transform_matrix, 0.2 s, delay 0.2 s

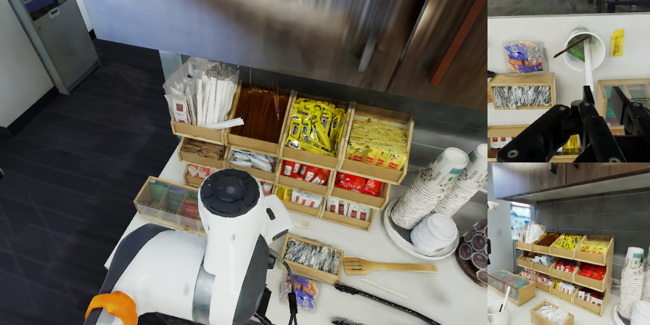R 374 109 311, 17 1 -99, -1 100 1, 25. Camera 128 22 947, 60 22 -77, 35 -94 1
matrix: -0.985 -0.009 0.171 0.374 -0.008 1.000 0.008 0.109 -0.171 0.007 -0.985 0.311; gripper: 0.025

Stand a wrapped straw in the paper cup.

done
